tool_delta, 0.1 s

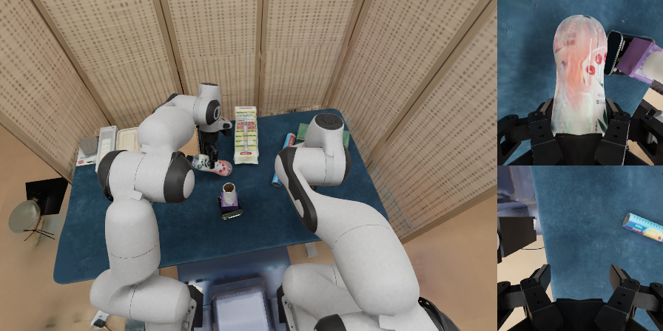R 202 839 440, 0 100 -1, -5 1 100, 68. L -157 982 613, -7 88 -48, 46 -40 -79, 55. Camera 1133, 1 85 52, 100 -1 0

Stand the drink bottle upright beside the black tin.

R500500500500500500499 L478493489495491485460
